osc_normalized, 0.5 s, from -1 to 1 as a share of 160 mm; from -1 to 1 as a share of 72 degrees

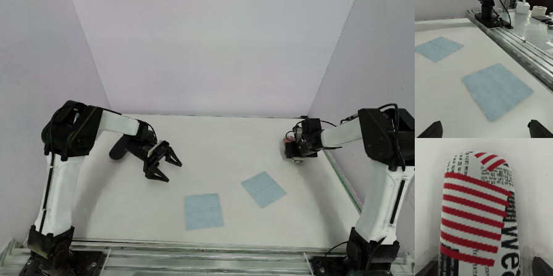R 474 -394 17, 59 -5 -80, 1 -100 7, 79. L 281 132 101, -43 -86 -28, -90 43 6, 78. Camera -182 4 656, 76 1 -65, 2 -100 1

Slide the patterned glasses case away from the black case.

[-0.067, 0.019, 0.315, -0.001, 0.004, -0.002, -0.67, 0.000, 0.000, 0.000, 0.000, 0.000, 0.000, -0.63]
